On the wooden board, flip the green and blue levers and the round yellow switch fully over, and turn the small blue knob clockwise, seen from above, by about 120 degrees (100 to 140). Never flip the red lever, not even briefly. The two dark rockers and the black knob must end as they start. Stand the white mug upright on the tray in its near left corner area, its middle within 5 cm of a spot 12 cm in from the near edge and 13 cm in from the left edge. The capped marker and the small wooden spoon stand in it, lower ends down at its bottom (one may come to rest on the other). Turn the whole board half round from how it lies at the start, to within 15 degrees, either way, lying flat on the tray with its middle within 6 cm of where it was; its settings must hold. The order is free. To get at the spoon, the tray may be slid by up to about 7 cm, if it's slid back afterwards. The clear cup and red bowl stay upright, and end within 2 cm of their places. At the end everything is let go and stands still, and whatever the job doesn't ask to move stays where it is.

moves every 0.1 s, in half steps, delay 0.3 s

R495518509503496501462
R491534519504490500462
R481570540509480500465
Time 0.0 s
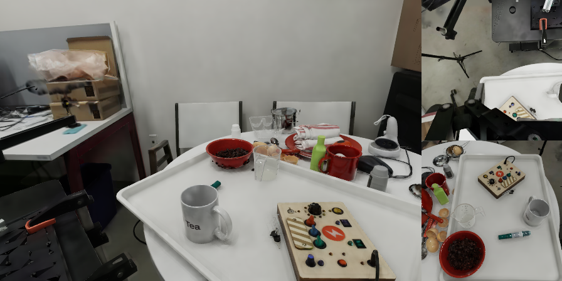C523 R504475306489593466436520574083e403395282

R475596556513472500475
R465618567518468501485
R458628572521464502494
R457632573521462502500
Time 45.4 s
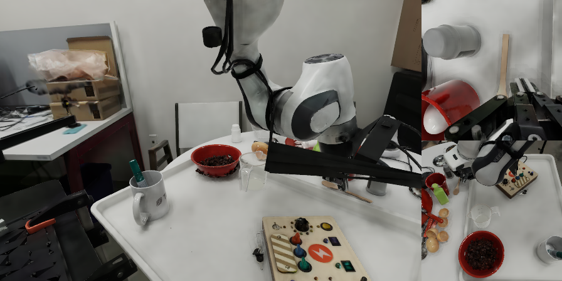C523 R580594380530595509428529437004e481464334

R523508511464504499500
R526520514465502496500
R527524521478500495500
R524522528486498493500
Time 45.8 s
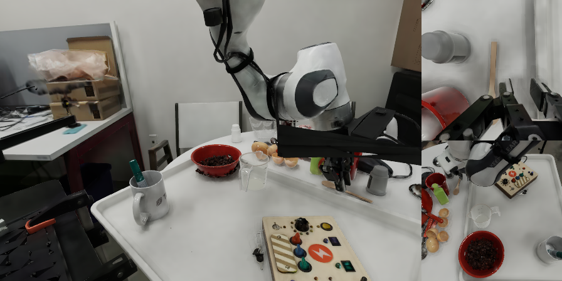C523 R579591378527596492426515435024e476463340

R521518532495496494500
R519516531497496495500
R516512530499496494500
R512510530499496494500
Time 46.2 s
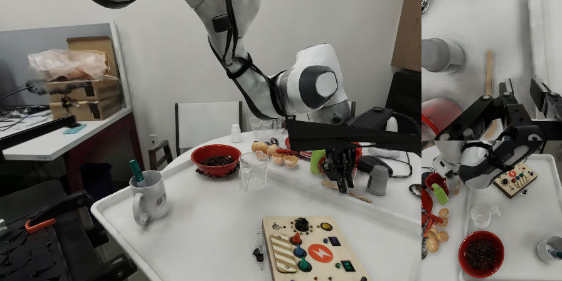C523 R580592376526595480424507435024e475469343

R511508528500496496500
R508504527
R510496522
R510490517
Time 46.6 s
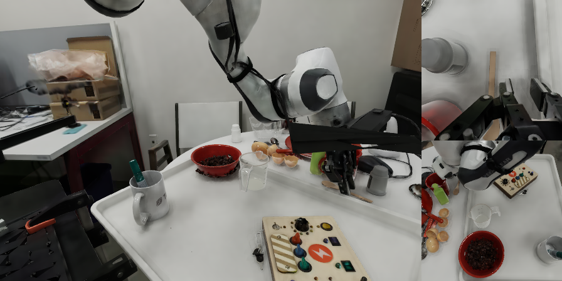C523 R581594377527594479425507434024e475471343

R510486513
R506488508
R502492504
hold
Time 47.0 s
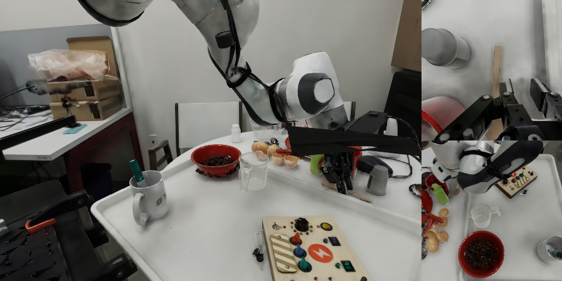C523 R582596379528594479426508433024e475474344

hold
hold
hold
hold
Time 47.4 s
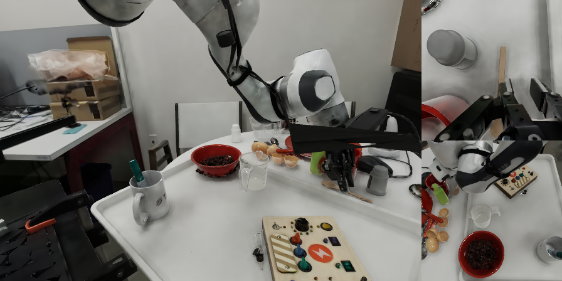C523 R583594380529594480426508433024e475474344

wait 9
R501496502
hold
hold
hold
hold
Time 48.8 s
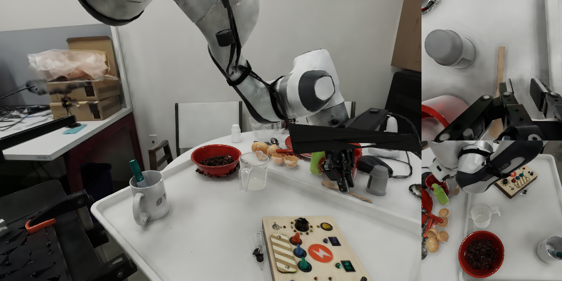C523 R582594380529594480426508433024e475474344

hold
R503498507512500497476
R508496516522500494476
R511492524533500491479
R514490525540498490489
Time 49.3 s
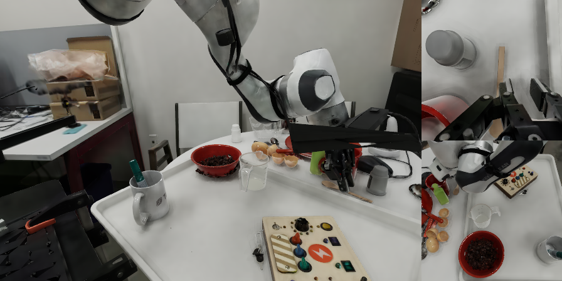C523 R582594380529594480426509434022e475473344

R515492524542498491500
R515492524542496491500
R516500526541496490500
R517508527543496489500
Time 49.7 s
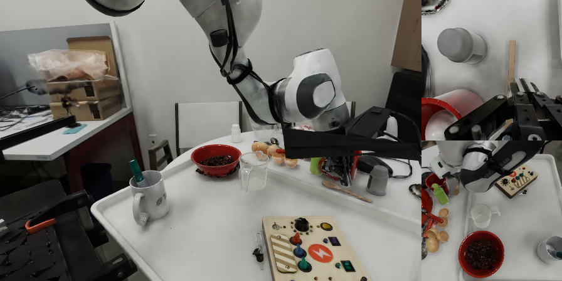C523 R584594384533594496426524438000e476471341

R519516527541496488500
R520522524537498489500
R523520516526498490500
R522524510516498492500
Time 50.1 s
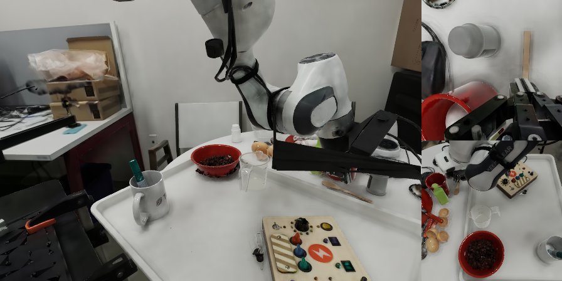C523 R586594388537592513427537443000e480470336

R523524507508498494500
R526524508506498493500
R528518509506498493500
R529520506504498494500
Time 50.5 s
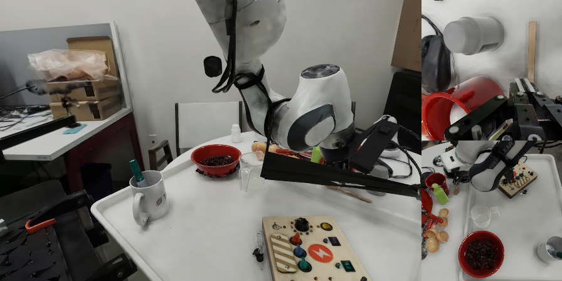C523 R586596390538589524427545448000e483472331

R528522503504498494500
R527524501504498494500
R527526501504498494500
R527520501504498494500
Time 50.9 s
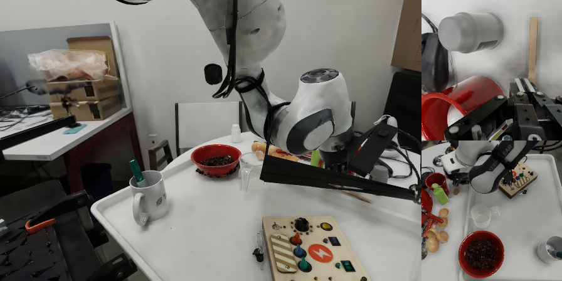C523 R586598391538589524428545448000e483475331

R526516499504498494500
R523516498502498495500
R522514496
R521514497
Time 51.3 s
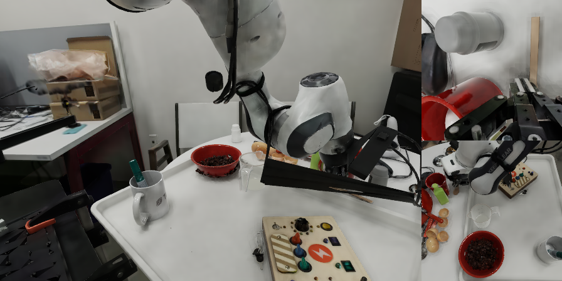C523 R586600391539589525428546448000e483477331

R521514497
R518512496
R514512496
R500500500500500500500
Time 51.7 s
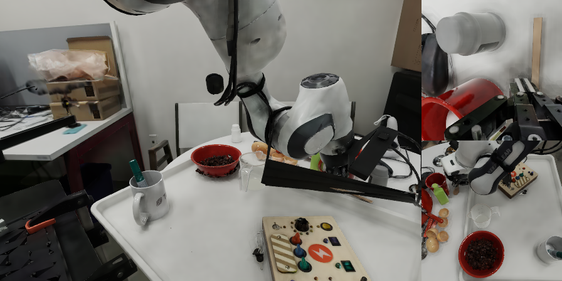C523 R587600391539588525428547448000e483478331

hold
R497498499
hold
R495502498
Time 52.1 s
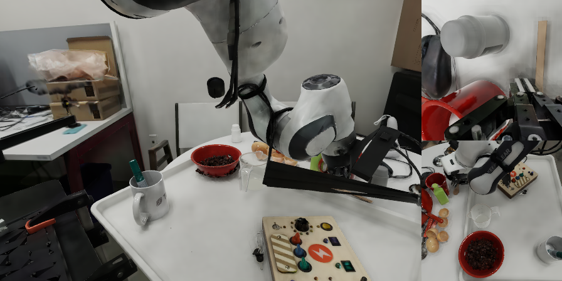C523 R588600391540588526429548448000e483479331

R495504498
R491504495498500501500
R488504492497498503500
R483504488494496507500
R479504483491494509500
R475504479488492512500
R470506474485492516500
R467506471484492518500
R464506470484490518500
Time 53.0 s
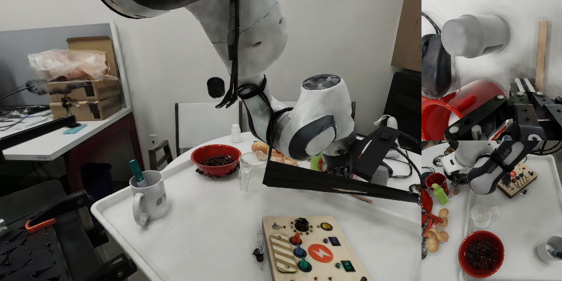C523 R588600391540588526430547447000e483479331

R465506468484492518500
R465506468483492516500
R466506469487494515500
R469506470488494512500
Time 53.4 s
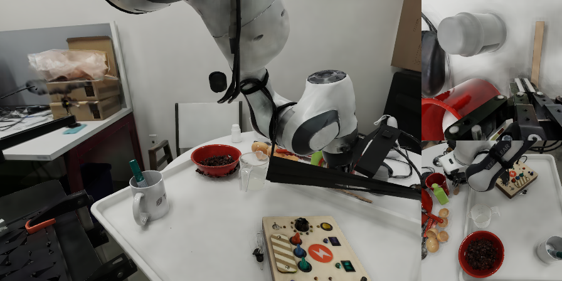C523 R587600390535591524429542443000e484477330

R472506473489496510500
R472506473489496510500
R473506475491496509500
R473504475491498509500
